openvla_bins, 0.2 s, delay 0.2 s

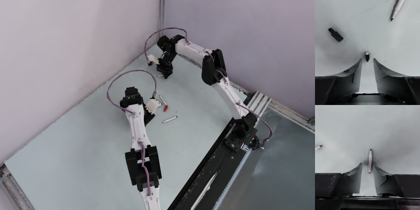R 42 -188 1056, -40 55 73, -17 -83 53, 36. L -83 101 869, 23 33 92, 67 63 -39, 35. Camera 834, 0 -51 -86

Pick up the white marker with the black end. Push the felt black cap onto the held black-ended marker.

128 129 129 128 127 128 99 128 133 136 127 128 128 98
